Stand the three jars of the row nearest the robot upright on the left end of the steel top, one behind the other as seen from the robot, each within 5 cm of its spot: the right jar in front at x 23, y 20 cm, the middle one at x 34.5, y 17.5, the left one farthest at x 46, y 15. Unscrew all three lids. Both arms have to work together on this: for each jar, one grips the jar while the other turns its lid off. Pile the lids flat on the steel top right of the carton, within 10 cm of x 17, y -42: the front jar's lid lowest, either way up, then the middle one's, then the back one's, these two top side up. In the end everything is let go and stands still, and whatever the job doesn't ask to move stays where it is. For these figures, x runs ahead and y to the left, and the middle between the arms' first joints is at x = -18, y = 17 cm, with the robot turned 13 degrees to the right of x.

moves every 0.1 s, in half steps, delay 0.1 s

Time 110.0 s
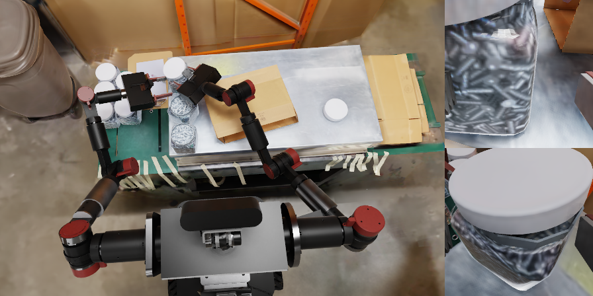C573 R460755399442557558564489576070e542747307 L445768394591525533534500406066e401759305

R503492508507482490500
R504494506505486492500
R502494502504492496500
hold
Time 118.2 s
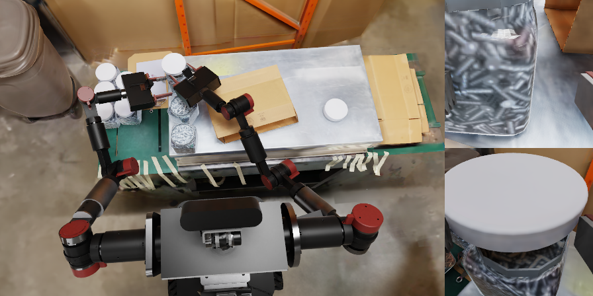C573 R459747399442538572578500563069e541756298 L444768394591525533534500406066e401759305

R559474488 L449490482500498504500
R581472484 L435482477498494506500
R606486477500502500500 L433474477495490512500
R624502473500504500500 L433468477493488518500
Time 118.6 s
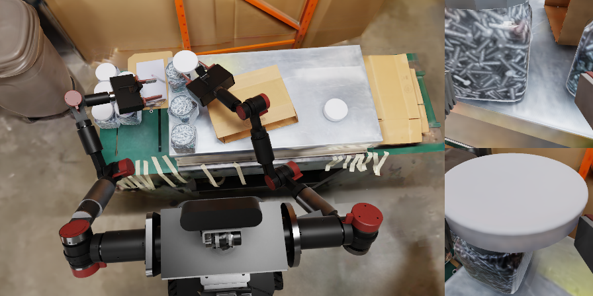C573 R476740396442537573578499563069e547761298 L432764389589530536538499407066e396760303

R630508473500506500500e561552490 L451474485495492514500
R628506473e563544494 L469482490497494510500
R632508473500504498500 L484490495498496506500
R632508471 L496498500
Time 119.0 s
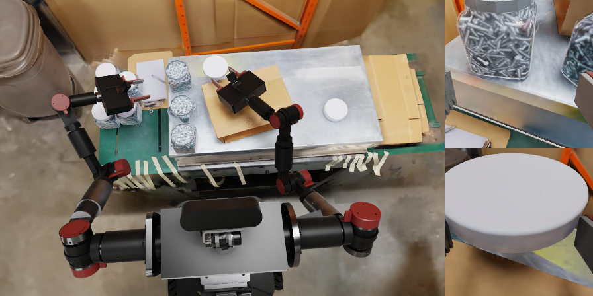C573 R504741390444537575580499560069e559771296 L424759387584538539542500409066e394760303

R632506471500504500500
R632506475498506500500
R630506473
R630504471500504500500
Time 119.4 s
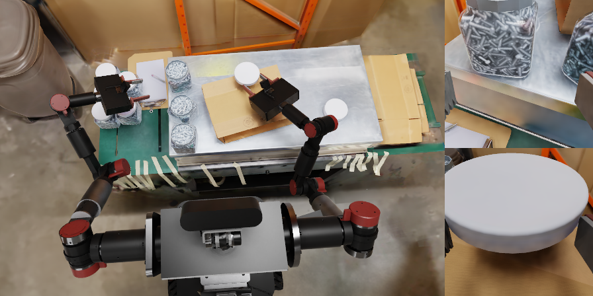C573 R532742384446537576581499558069e573776295 L424759387584538539542500409066e393760303

R628504471
R632506473500504500500
R634506473500506500500
R632504471e591506488
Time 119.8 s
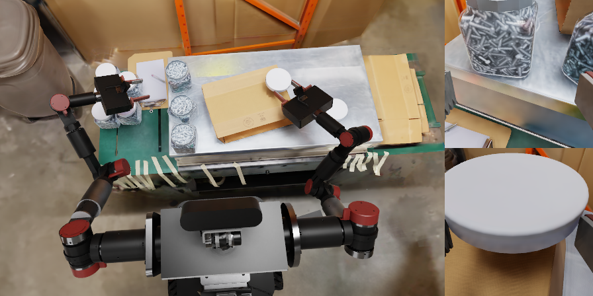C573 R560743378448537577583500556069e588779293 L424759387584538539542500409066e393760303

R630502473500504500500e593502486
R632504471500506498500
R626510473
R620514474500504500500
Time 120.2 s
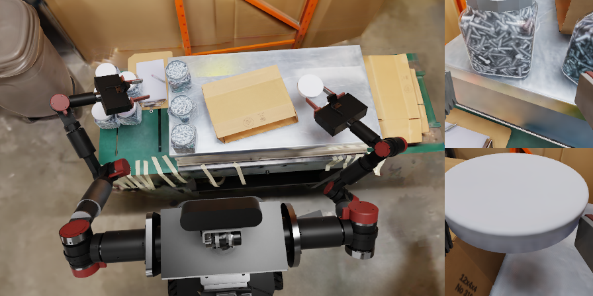C573 R588744372451537579585499553069e605780289 L424759387584538539542500409066e393760303

R604526477
R588536480
R583540482
R579542481e537504454
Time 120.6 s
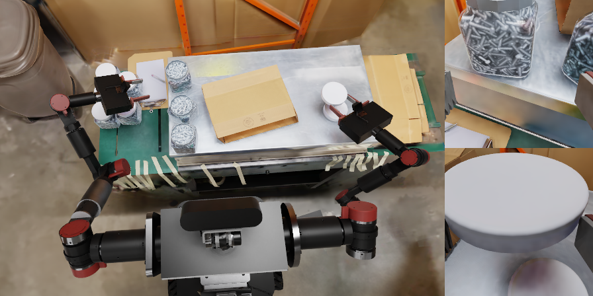C573 R606749368451537579585499553069e613781283 L424759387584538539542500409066e393760303

R559534486e531502464
R541522491
R518510495
R504502498
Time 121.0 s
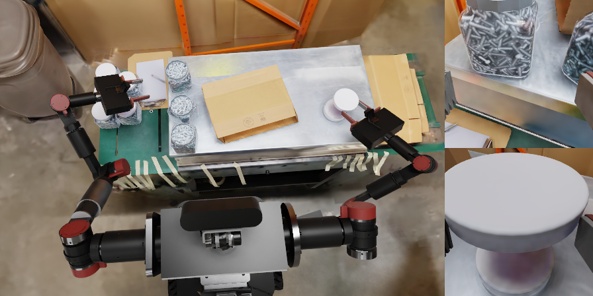C573 R617756365452537579585500552069e618781276 L424759387584538539542500409066e393760303

hold
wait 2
R498520504
R496542506
R494558506
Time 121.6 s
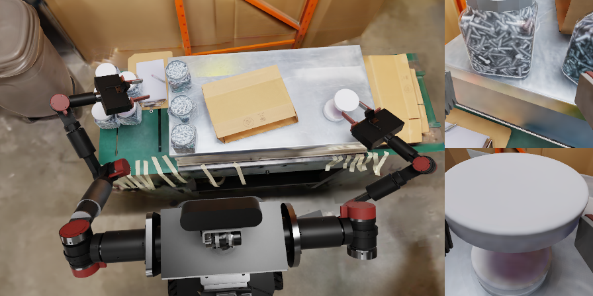C573 R617759366451537579585498553069e616782274 L424759387584538539542500409066e393760303

R493566508
R496558506
R498548502
R500534500
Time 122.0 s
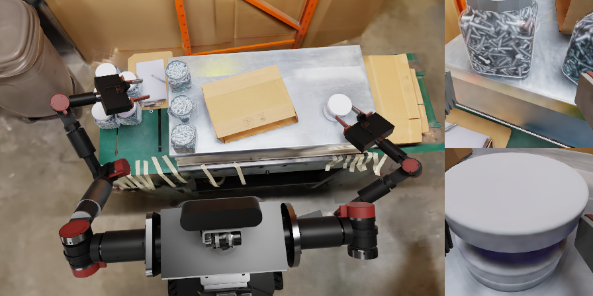C573 R616772367452537579585498553069e611785270 L424759387584538539542500409066e393760303

R500520498
R500508500
hold
hold
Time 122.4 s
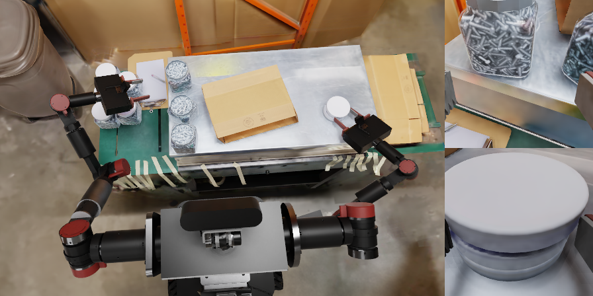C573 R616774367452537579585499552069e610786268 L424759387584538539542500409066e393760303

hold
R500502500500500500514
hold
hold
